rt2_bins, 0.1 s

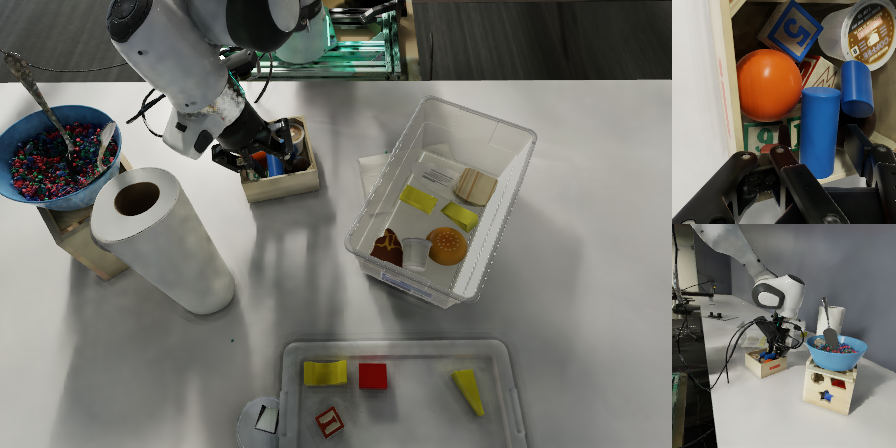R 470 -12 54, -8 32 -94, -17 93 33, 46. Camera 918 110 670, -48 -2 -88, -1 100 -1

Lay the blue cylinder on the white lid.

0 128 128 127 128 127 128 133
